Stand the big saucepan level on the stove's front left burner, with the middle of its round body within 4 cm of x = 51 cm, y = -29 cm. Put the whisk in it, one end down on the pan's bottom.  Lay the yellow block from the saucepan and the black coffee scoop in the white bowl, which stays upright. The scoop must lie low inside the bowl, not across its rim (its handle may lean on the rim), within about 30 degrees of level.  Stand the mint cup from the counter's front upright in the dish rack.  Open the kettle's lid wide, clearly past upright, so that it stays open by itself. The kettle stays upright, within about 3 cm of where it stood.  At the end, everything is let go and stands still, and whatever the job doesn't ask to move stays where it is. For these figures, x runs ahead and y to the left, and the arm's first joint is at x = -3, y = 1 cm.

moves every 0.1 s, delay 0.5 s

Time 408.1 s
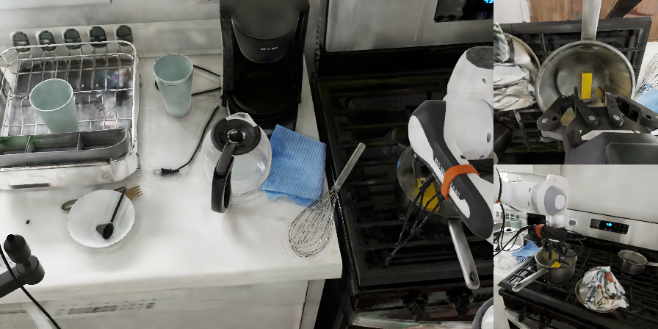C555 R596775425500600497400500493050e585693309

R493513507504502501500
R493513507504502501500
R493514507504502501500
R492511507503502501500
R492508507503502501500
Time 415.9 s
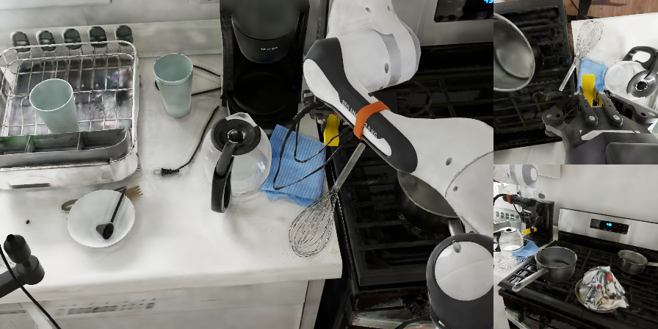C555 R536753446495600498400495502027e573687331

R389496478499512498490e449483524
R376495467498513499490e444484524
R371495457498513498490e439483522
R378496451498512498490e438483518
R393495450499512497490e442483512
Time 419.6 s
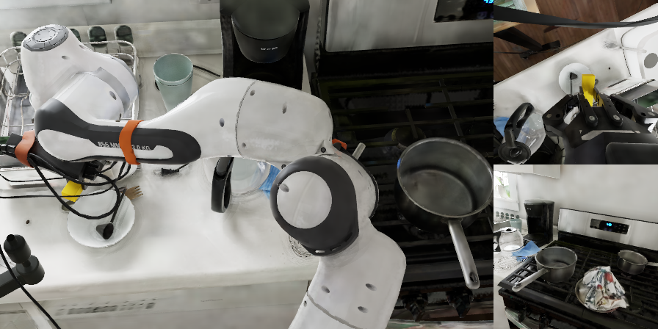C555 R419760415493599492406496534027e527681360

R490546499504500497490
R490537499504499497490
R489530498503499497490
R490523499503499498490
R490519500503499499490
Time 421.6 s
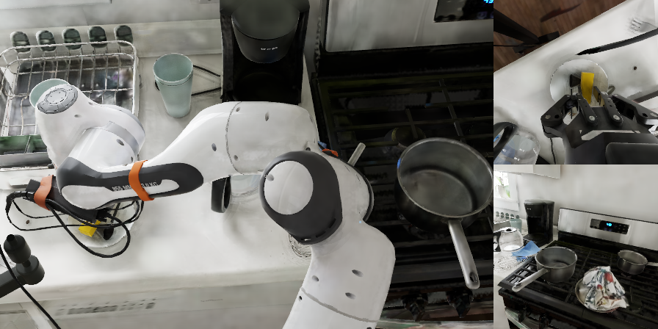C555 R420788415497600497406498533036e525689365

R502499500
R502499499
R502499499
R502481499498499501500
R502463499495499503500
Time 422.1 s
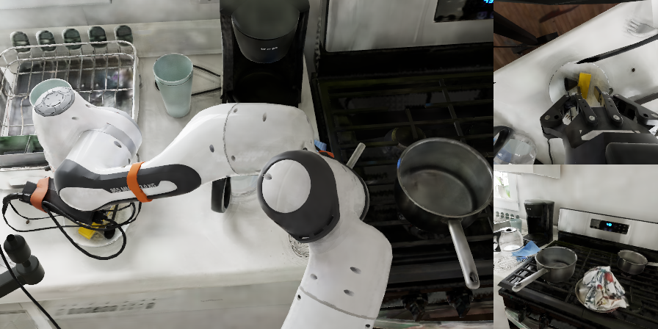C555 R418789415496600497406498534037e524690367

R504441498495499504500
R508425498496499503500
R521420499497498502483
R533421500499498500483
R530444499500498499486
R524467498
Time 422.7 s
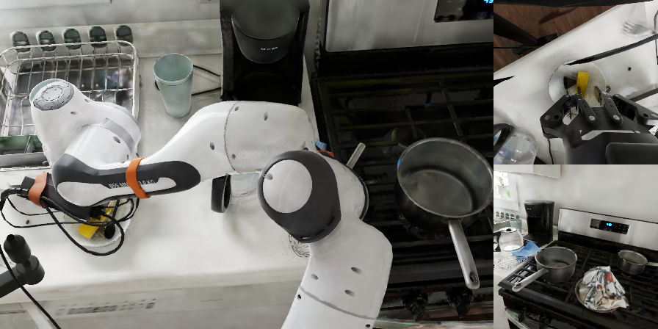C555 R417783416495600495406497535037e525689365

R515487497
R510497495
R509498495
R509498495
R509498497
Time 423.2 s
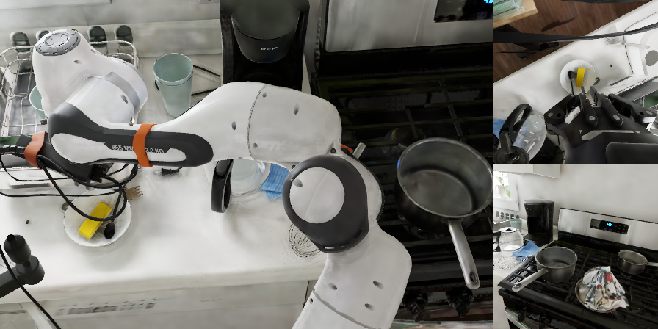C555 R422758417491599493407494535020e530684361

R508498499
R506498500
R503498500
hold
hold
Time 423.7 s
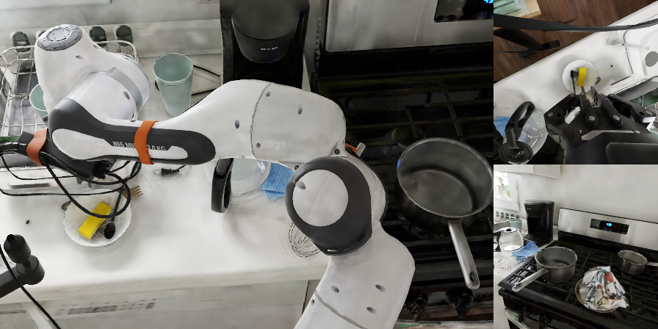C555 R423758416492599492406495534020e531682360

R498500501
R497501501
R497501501
R497501501
R497501501
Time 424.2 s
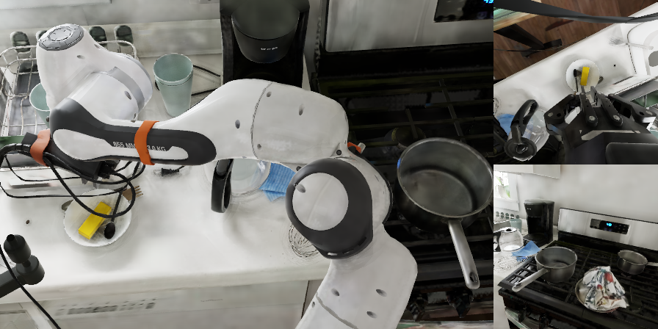C555 R425757416494600493406497533020e531680358

R497501501
R498501501
R498501500
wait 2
R513497503498505502500
R527493506496509504500
R527493506496509504500
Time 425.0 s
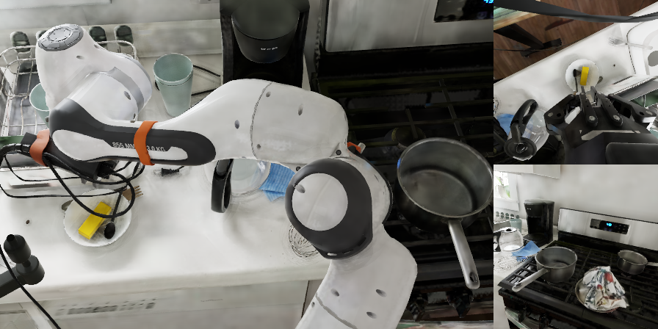C555 R425757416493600493406496533020e532680358

R534489506496511505493
R535488504496513505493
R538486503495514506495
R528488501496512504500
R529488501496512505500
R530487502496514505500
R536485503495516505500
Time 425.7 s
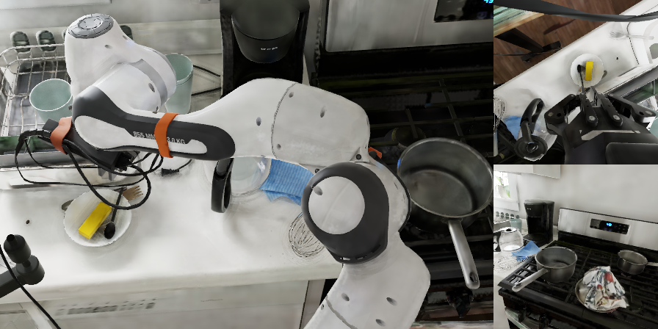C555 R435755420489599490410494543013e539680355

R528487502496513504500
R531487502496513505492
R532487502495514505492
R537485503494515505493
R529487502495512504500
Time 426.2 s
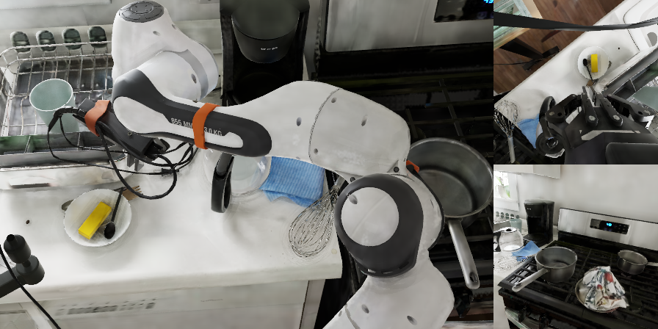C555 R448752423483598488418492556014e548680350

R531488502495512504500
R534488502495514504500
R540488503494516505490
R531489501495512504495
R534491502494512504500
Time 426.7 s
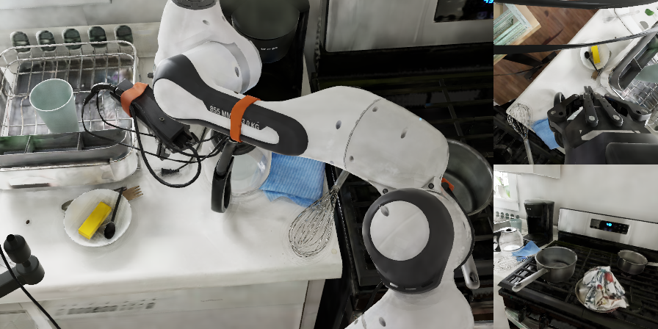C555 R462749427475596487428491569006e557680344

R535493503494513504500
R540493505493515504500
R531493503494512503500
R533495505494513504500
R535497507493513504500
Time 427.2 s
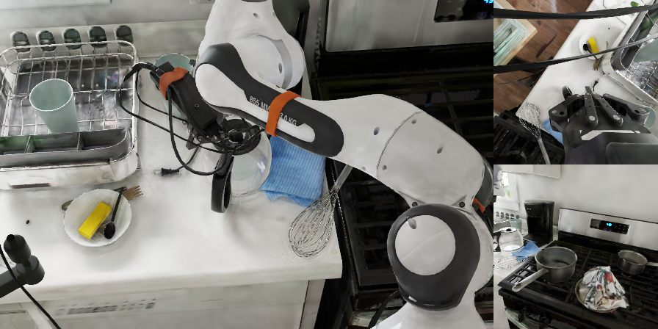C555 R475747430468594487439490579000e564682339

R541499510493515505500
R532498508494512504500
R534499509494513504500
R534501510493513504500
R539503513492515505500
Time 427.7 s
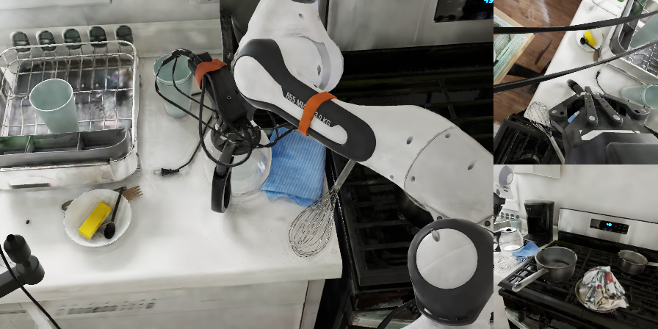C555 R486747432462592488451491587000e569684335

R530501509494512504500
R530504512493513505500
R529506514493514505500
R530508516493515505500
R521505513494512504500
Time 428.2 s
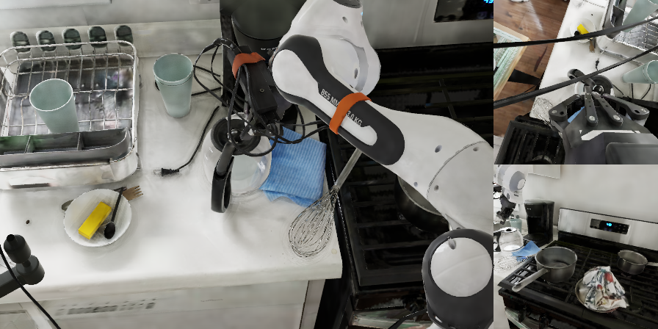C555 R501749437455589490467494594000e573687331

R511506514496508503500
R503507516497505502500
R499509517497503501500
R496509518497502501500
R496509517
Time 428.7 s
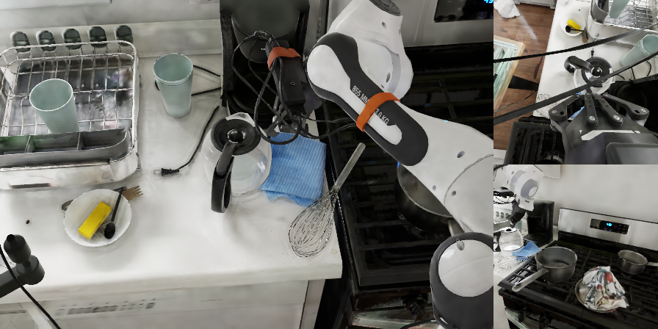C555 R513753442449586492482498598000e576690331

R497507515
R499507513
R500507512
R500507512
R500507511
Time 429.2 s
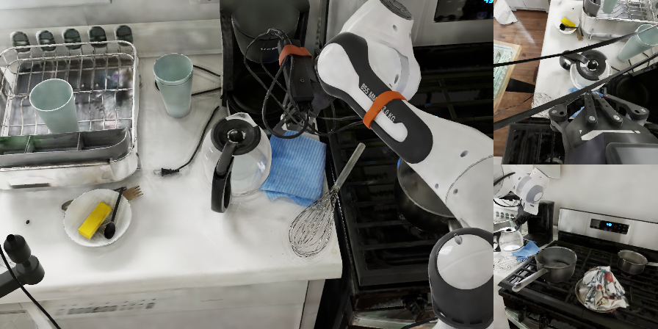C555 R514756446448585493485499599000e576693334

R499506509
R499504507
R500503505
R500503504
R500503504
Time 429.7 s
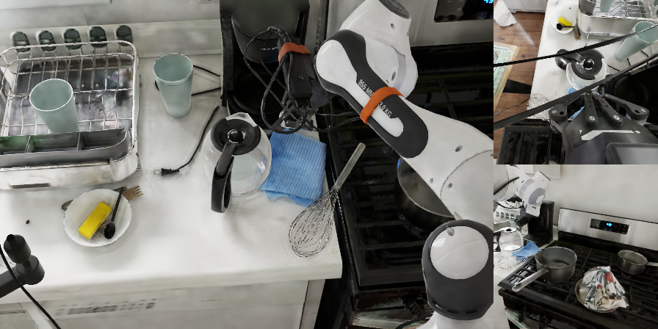C555 R514758449447584493486500599000e575694337

R500504504
R500503503
R500503501
hold
R501500498
R501499498
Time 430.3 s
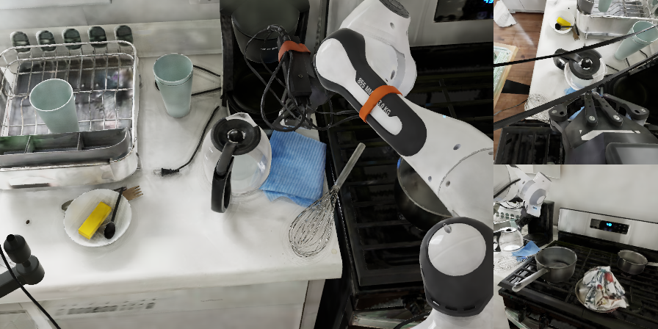C555 R514758451447584493486500599000e575695338

R501499498
hold
hold
hold
hold
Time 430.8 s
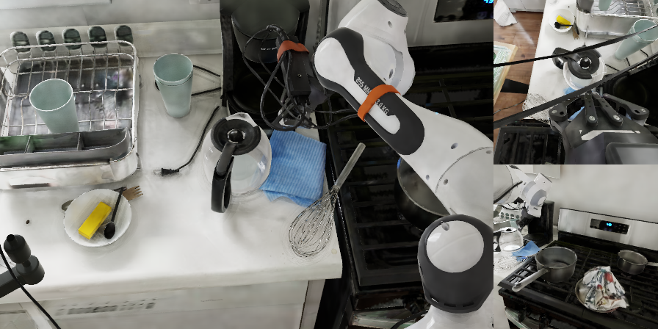C555 R514759451447584492485500599000e574696339

hold
hold
hold
R498504499
R497509499
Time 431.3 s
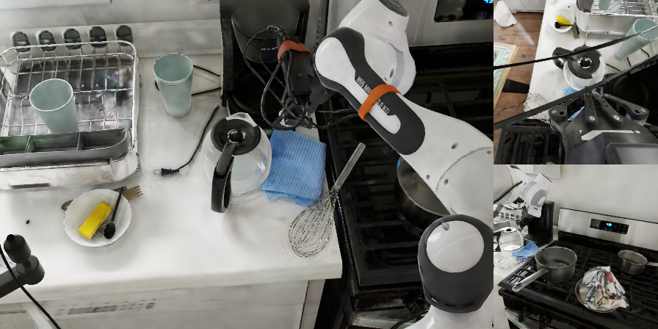C555 R514759451447585492486501599000e574697339

R496513500
R495517500
R494520502
R493521503
R492519504
R491516504
R491511504502502501500
R491507504502502501500
R491505503
R491504503
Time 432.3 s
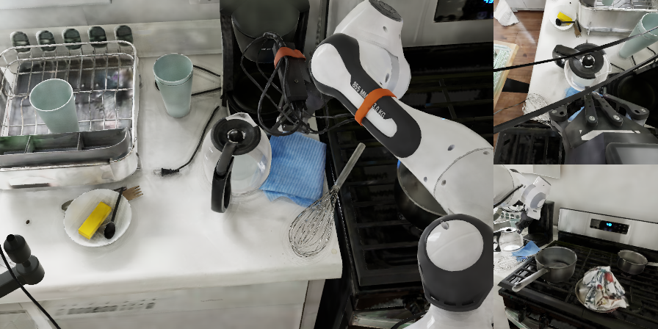C555 R513764450448585490485502599000e574698340

R490503503
R490502503
R490500503
R491498503
R492496502
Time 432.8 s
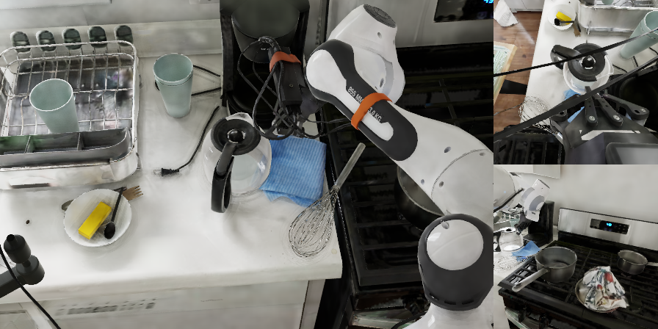C555 R510766450448585490485502599000e575699340

R492495502
R492493502
R492492501
R493490500
R493488499502500499500
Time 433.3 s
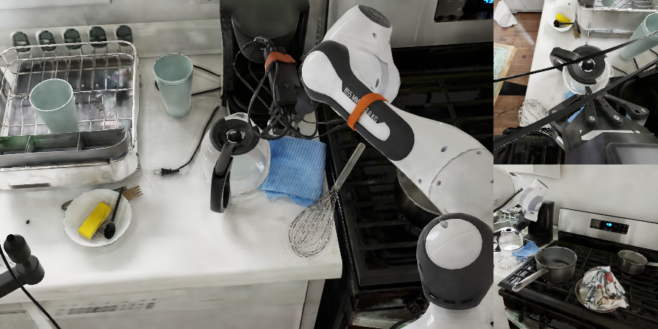C555 R508766450447584490485502599000e574699341

R495485498502499498500
R496483496501498497500
R497479492501494494500
R498476489501491491500
R498473487502488489500
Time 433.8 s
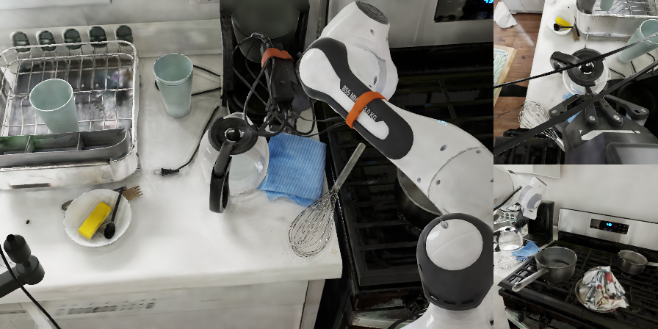C555 R506763451447584491486501599000e574698341

R499472488504486487500
R498472486505483485500
R498473483506482485500
R497475480507481484500
R497477477507480485500
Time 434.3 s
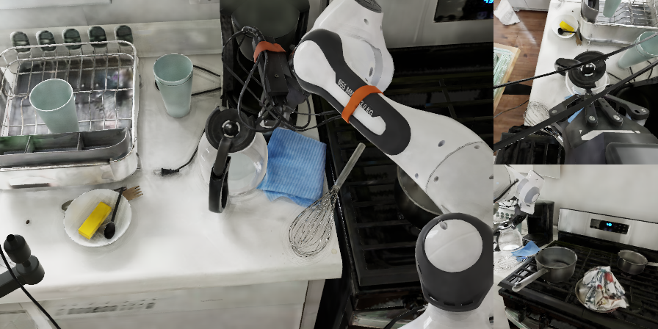C555 R503756448451586489479501598000e572695341

R497482472508480485500
R496485468508480485500
R498491467507483487500
R501496467506486489500
R503500468505489492500
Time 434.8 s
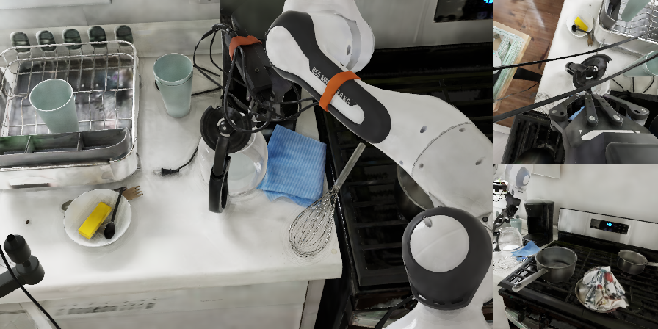C555 R499745441466593486461500592000e567687340

R504502469504490493500
R516503486503493495500
R527503503503494496500
R528502511503496498500
R530501514502496499540
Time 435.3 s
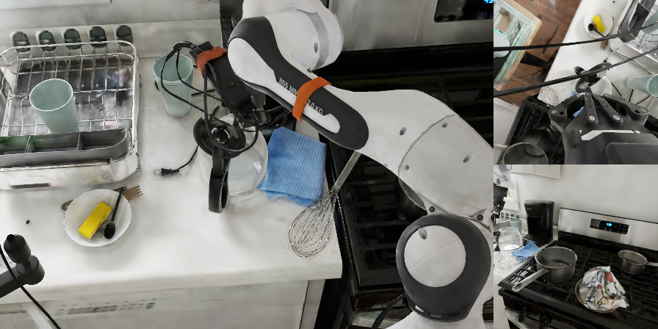C555 R494740431481597487446500584000e565680335

R529499514501497499540
R528498513501497499538
R526498512501497499528
R522498511501497499519
R519498509501497499509
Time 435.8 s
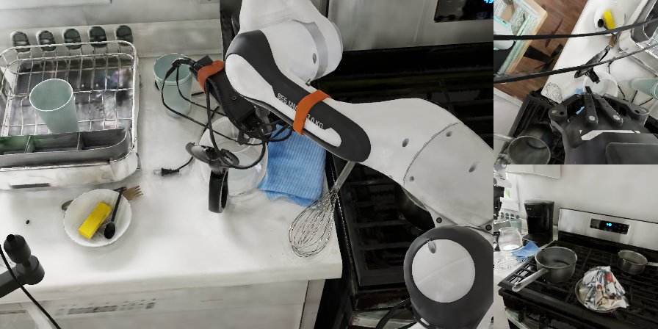C555 R499741428485598489442501582003e566678331

R517498508501497499500
R516498508501497499500
R516498508501496500500
R516499508501496500500
R513499506501497500500
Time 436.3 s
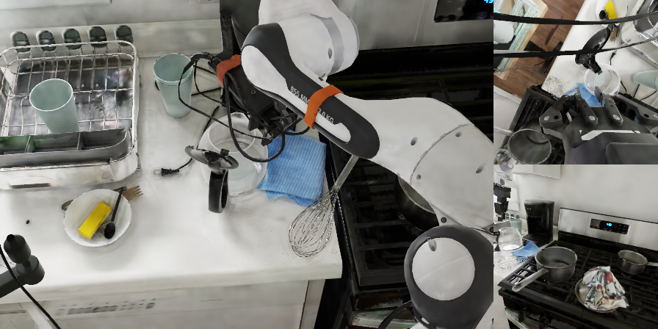C555 R506741432485598489443501582041e567679331

R510499505501497500500
R507499504501497500500
R507499503501497500500
R506499503501497500500
R506499503501497500500
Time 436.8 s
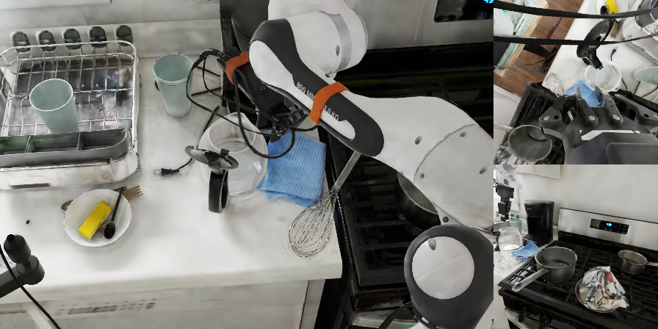C555 R510741433485598489442501582040e567679331

R506500503
R505500502
R503500501
hold
hold
hold
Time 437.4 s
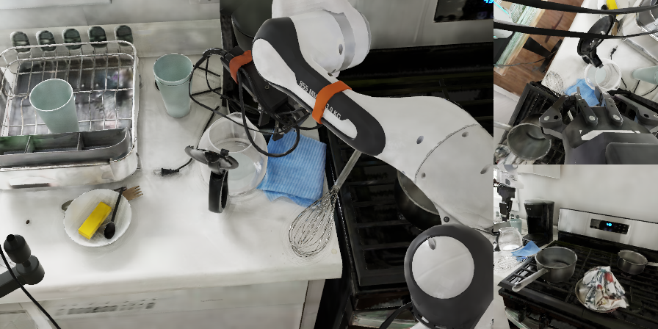C555 R510740434485598489441500581040e567679331

hold
hold
hold
hold
hold
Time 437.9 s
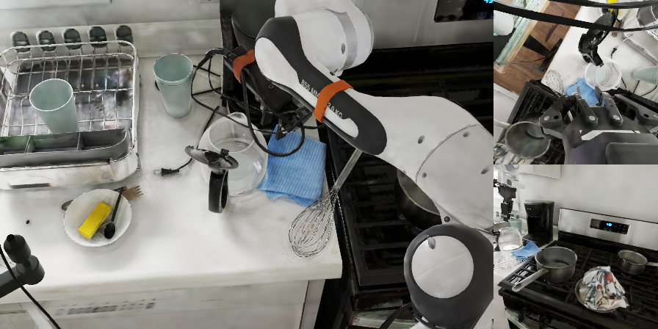C555 R512740435485598489440500580040e567679331

R498501499
hold
hold
hold
hold
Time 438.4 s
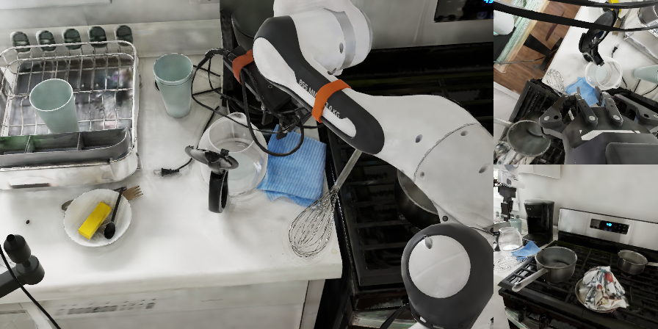C555 R512740434486599489440500580040e566678331

hold
hold
hold
hold
hold
